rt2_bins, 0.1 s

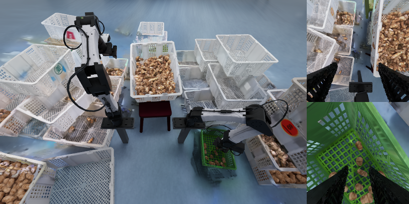R -65 -510 81, 26 -28 -92, -71 -70 1, 48. L 276 275 619, 47 -2 -88, 1 -100 2, 94. Camera -404 7 1039, 62 -1 -78, 0 -100 1

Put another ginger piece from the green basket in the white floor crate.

0 128 128 125 128 128 128 124 128 128 128 128 128 128 0
